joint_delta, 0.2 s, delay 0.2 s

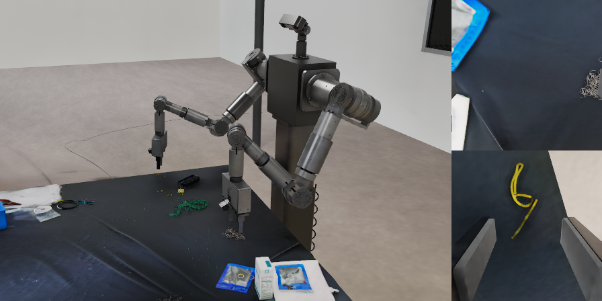R joints 141 -97 -71 -67 -22 111 7, 555 -340 56, 5 -2 -100, -41 -91 0, 38. L joints -117 -86 106 -111 -12 134 -22, 458 429 121, 2 3 -100, 1 -100 -3, 80. Camera 946 1677 872, -32 -88 -34, -94 34 0

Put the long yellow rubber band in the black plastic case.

R519505511560501487520498 L497501499503499500501500
